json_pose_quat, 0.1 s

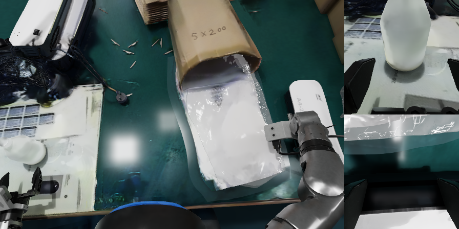R 275 -413 32, 3 -34 -94, 100 -2 4, 77. L 200 410 63, 96 13 -26, 14 -99 3, 81. Camera 107 -12 678, 38 -2 -92, -5 -100 0
{"right": {"position": [0.275, -0.413, 0.032], "rotation": [0.134, 0.706, 0.687, -0.109], "gripper": 0.077}, "left": {"position": [0.200, 0.410, 0.063], "rotation": [0.032, -0.792, -0.064, -0.607], "gripper": 0.081}}

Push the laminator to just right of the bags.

{"right": {"position": [0.270, -0.417, 0.063], "rotation": [0.151, 0.709, 0.678, -0.125]}, "left": {"position": [0.197, 0.425, 0.063], "rotation": [0.052, -0.792, -0.083, -0.602], "gripper": 0.082}}
